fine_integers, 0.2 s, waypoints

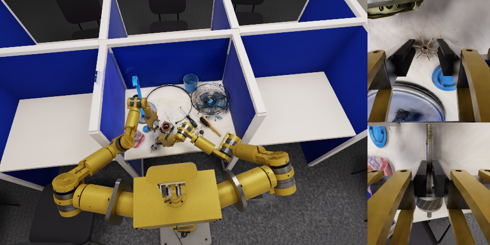R 422 123 25, 31 43 -85, -49 -69 -53, 7. L 539 135 16, 4 -4 -100, -74 67 -5, 32. Camera -176 -34 1444, 46 -3 -89, -10 -100 -2
42241,12299,2455,-24755,7974,-2372,732,53899,13545,1620,-12630,28582,-830,3215

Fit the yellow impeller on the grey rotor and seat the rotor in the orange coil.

42155,12318,2429,-24761,7974,-2345,0,54006,13502,1642,-12583,28576,-862,2404
